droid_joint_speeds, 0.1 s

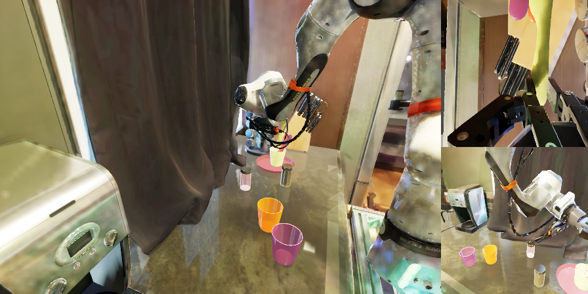R joints -24 13 -8 -123 -78 115 131, 390 -479 241, -35 -85 -40, 93 -37 -1, 21. Camera 235 544 502, 40 -83 -38, -90 -43 -1

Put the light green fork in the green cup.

[0.03, 0.24, 0.00, 0.07, -0.03, 0.03, 0.19, 1.00]
